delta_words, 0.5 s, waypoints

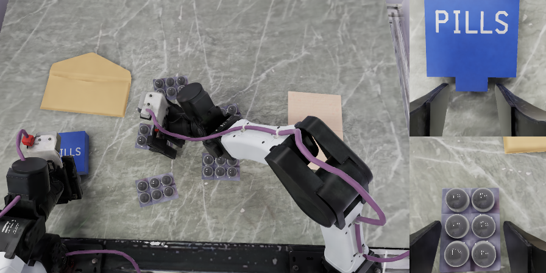R -112 809 286, -85 51 13, 16 1 99, 68. L -313 800 172, -7 74 67, 99 -1 11, 48. Camera 833, 1 94 33, 100 -1 0

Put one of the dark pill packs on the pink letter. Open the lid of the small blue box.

R left 1 near 1 tipaway 0 close 11 L up 2 away 3 tipaway 1 cw 1 close 12
